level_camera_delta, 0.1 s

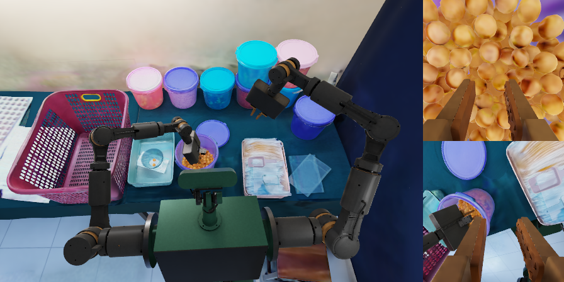R 173 750 613, -26 96 9, 81 26 -53, 20. L -76 1051 565, 29 94 -15, -7 -14 -99, 19. Camera 1153, -1 84 54, 100 1 0

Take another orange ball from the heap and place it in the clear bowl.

R498503498499499500501 L501502499500499500499
